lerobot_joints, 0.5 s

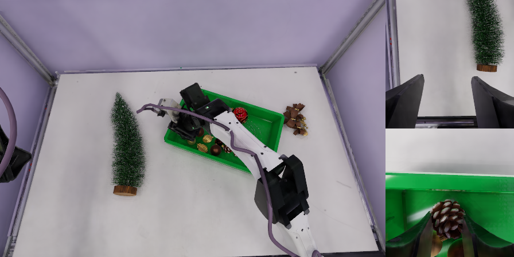R joints 30 143 127 -46 -19 -34, 471 21 30, 19 52 -83, 94 -35 -1, 31. L joints 13 80 111 -77 10 10, 296 349 358, 71 -1 -71, -3 -100 -1, 59. Camera 153 3 758, 41 -2 -91, -4 -100 0
{"right_j1.pos": 30.4, "right_j2.pos": 143.4, "right_j3.pos": 127.2, "right_j4.pos": -45.8, "right_j5.pos": -19.4, "right_j6.pos": -34.3, "right_grip.pos": 35, "left_j1.pos": 12.6, "left_j2.pos": 79.6, "left_j3.pos": 111.3, "left_j4.pos": -77.1, "left_j5.pos": 10.0, "left_j6.pos": 10.3, "left_grip.pos": 67}

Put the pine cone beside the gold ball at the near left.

{"right_j1.pos": 31.5, "right_j2.pos": 130.8, "right_j3.pos": 122.2, "right_j4.pos": -43.8, "right_j5.pos": -19.4, "right_j6.pos": -32.7, "right_grip.pos": 0, "left_j1.pos": 12.6, "left_j2.pos": 79.6, "left_j3.pos": 111.3, "left_j4.pos": -77.1, "left_j5.pos": 10.0, "left_j6.pos": 10.3, "left_grip.pos": 67}
